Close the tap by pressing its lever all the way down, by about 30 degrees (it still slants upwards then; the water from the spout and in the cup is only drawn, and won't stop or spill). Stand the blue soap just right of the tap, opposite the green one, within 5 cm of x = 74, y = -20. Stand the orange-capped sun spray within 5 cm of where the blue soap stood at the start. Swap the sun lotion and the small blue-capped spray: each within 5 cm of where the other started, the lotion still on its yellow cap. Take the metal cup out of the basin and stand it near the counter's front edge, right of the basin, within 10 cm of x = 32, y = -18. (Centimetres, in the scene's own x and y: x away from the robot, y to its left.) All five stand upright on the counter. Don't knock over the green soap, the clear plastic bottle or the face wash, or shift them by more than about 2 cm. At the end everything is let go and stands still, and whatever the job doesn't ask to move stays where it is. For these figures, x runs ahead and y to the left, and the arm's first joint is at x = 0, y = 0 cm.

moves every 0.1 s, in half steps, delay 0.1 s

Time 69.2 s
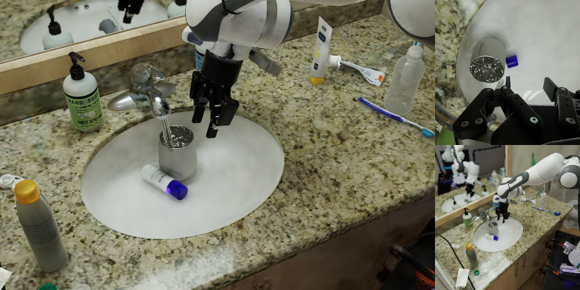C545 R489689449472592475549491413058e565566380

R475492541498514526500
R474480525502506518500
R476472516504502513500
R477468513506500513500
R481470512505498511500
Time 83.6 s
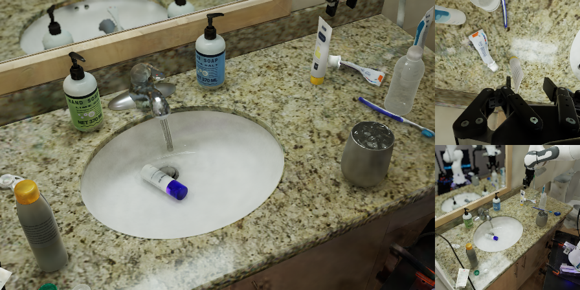C545 R559643492493600506417498444056e591553372

R481508548486538488500
R493512531488524489500
R498514521493514492500
R500514515494508494500
R501514510496504493500
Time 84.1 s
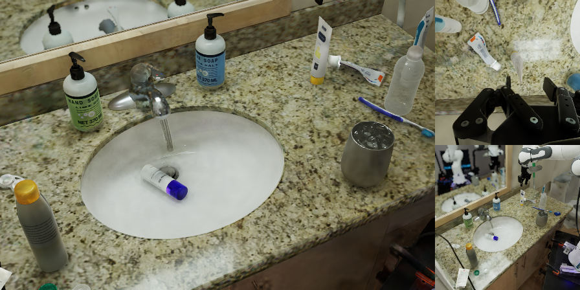C545 R556642498497600502408498461056e588559381

R500514508496502493500
R500516506496502493500
R498516507496502495500
R498512507
R500506506
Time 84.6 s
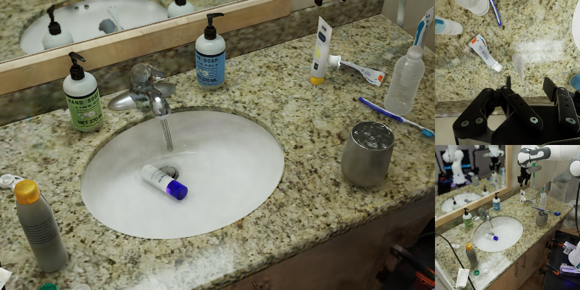C545 R556643499499600500407500463056e587560382

hold
R502496499
R501496497
R501496496
R501498496
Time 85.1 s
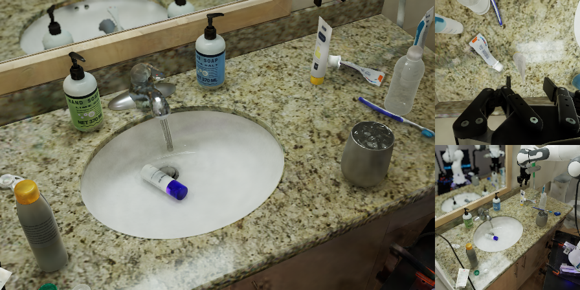C545 R556644500500600500407500463056e586561384

R501498496
R501498496
R501498496
R501498496
R501498496
R500516494
R500534492
R498570492
R497598497
R496612501
R495616504
R494596506
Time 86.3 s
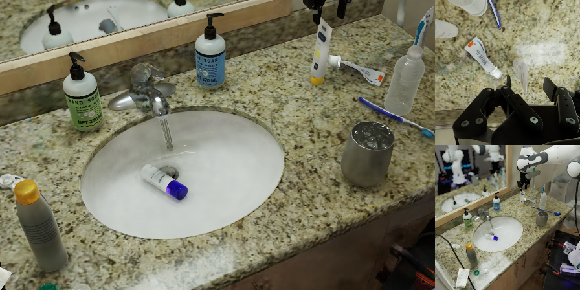C545 R556656498501600498407500463056e586562385

R494576506
R492550509
R492534509
R492524509503500503480
R494518508503500503480
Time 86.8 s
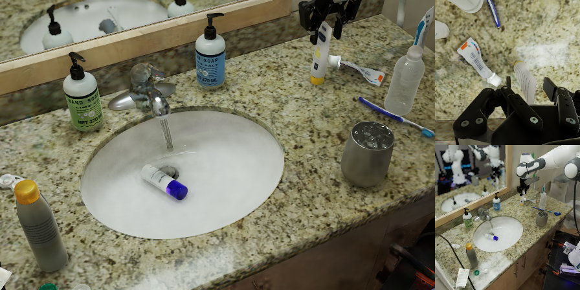C545 R556667498501600498407501463055e585564388

R494516508503500503460
R494516508503500503460
R494516508503500503466
R492516509503500503475
R494514506503500503484
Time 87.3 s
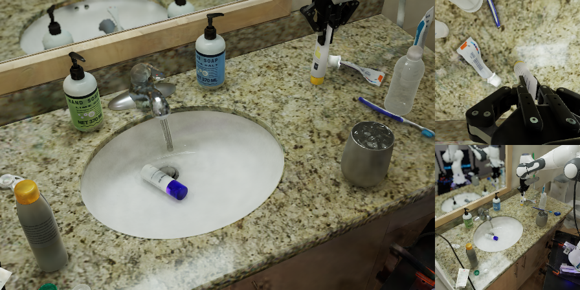C545 R556667498501600498407501463014e585564388

R493512504503500503488
R494502502501500504488
R496494499501500502488
R496474499
R497456497
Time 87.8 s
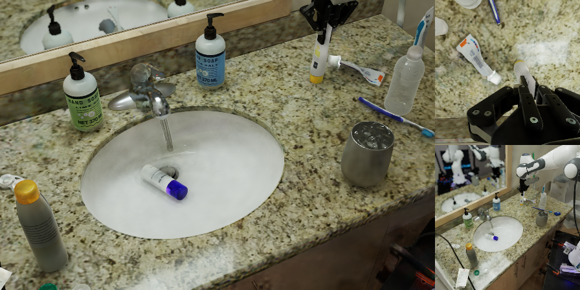C545 R556667499501600500407501463012e585564388

R497438497
R497422497
R498430494
R499444490
R499460490
R501470489
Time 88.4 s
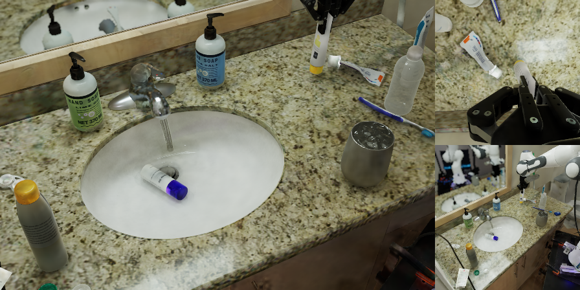C545 R556661500500600502407501463012e585563386

R501472489
R499472490
R500474492
R500480494
R499488496
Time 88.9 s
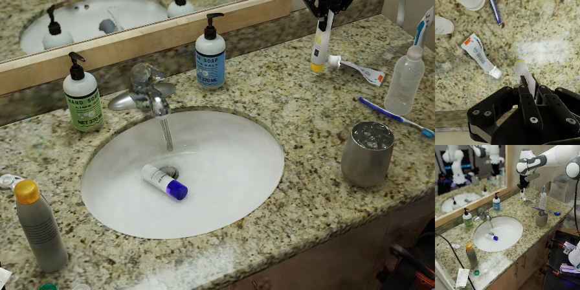C545 R556659499500600500407500463012e585562386

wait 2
R500504500
R500504500
R501504502
R501504502
R501504502
R501504502
R501504502
R501504502
R486504483
R470502465
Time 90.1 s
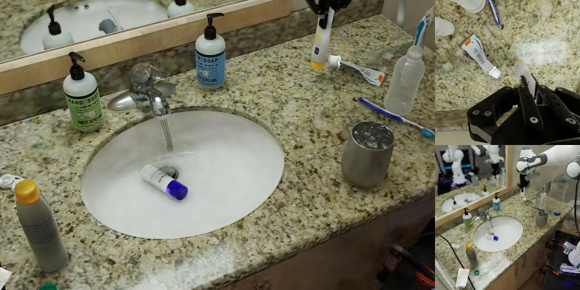C545 R555657498500600500407500463012e585562385

R441502439500502500490
R418498419503506501490
R393492399503508501490
R381488386504508501490
R375488380504508501490
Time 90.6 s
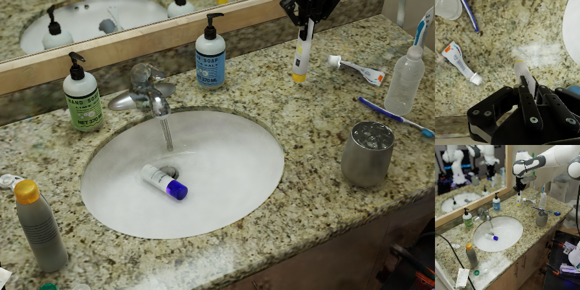C545 R541659488500600497407499464012e582560381

R375488380506510500490
R377490381508510498490
R380492384508508498490
R382492388508508498490
R382494390508506498490
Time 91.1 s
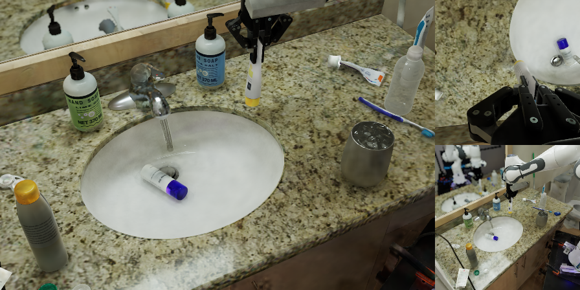C545 R514658465499600496405498468012e578556372

R383494392508506498490
R381494394510506497490
R380492395510506497490
R378492396510506497490
R374492399508506498490
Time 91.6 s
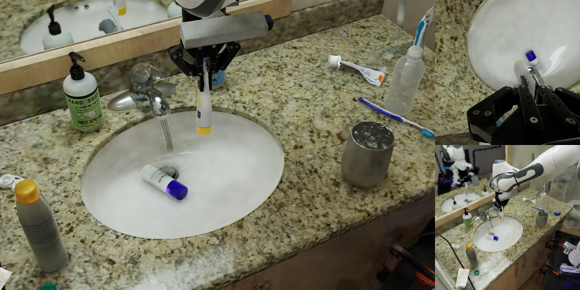C545 R488658443499600496404498471012e572556367

R369492402508508500490
R364494406508508498490
R360498407508508498490
R358500408505508496490
R358502406505508496490
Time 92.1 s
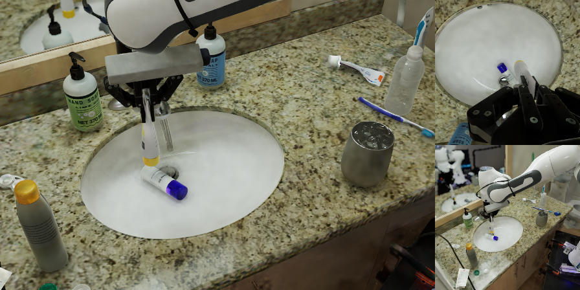C545 R463656419498600498403498474012e565558363

R360506407505508496490
R363508408505508496490
R384520423505508496490
R403528436505508496490
R436540461505508496490
